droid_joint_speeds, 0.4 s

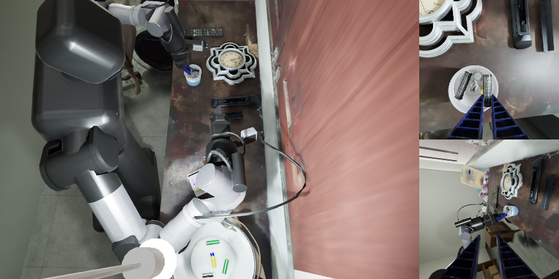R joints -26 -54 0 -116 -111 67 -49, 361 -77 349, 24 90 -36, 0 -37 -93, 28. L joints 4 54 0 -125 58 76 72, 309 280 92, 34 -25 -91, -19 -96 20, 13. Camera 251 -472 1117, 7 37 -93, 98 -19 0

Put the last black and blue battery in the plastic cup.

[0.00, 0.00, 0.00, 0.00, 0.00, 0.00, 0.00, 0.72, 0.00, -0.07, -0.09, 0.11, -0.09, -0.09, 0.07, 1.00]
